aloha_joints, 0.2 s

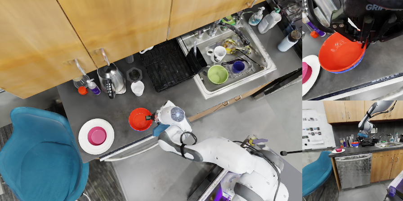R joints -5 9 8 -125 15 155 30, 642 39 120, 35 15 -93, -58 -74 -34, 7. Camera 482 214 1425, 17 -19 -97, -75 -66 0
[-0.089, 0.156, 0.132, -2.174, 0.259, 2.705, 0.530, 0.07]

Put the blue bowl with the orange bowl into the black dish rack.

[-0.090, 0.129, 0.130, -2.184, 0.256, 2.684, 0.547, 0.00]
